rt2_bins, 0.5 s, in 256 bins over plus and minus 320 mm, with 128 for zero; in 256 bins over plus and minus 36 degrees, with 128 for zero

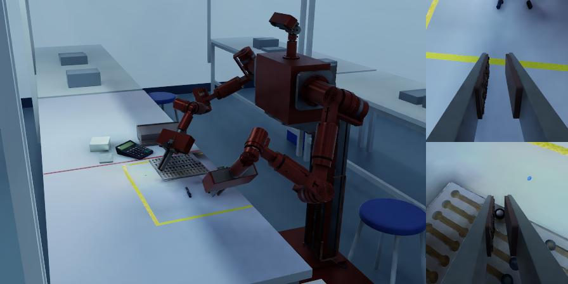R 504 -184 30, 60 38 -71, 53 -84 0, 9. L 431 296 117, 10 -70 -71, -99 -14 0, 15. Camera 944 1676 839, -32 -88 -34, -94 34 0

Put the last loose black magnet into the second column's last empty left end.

0 128 127 126 128 128 128 255 128 128 128 128 128 128 215
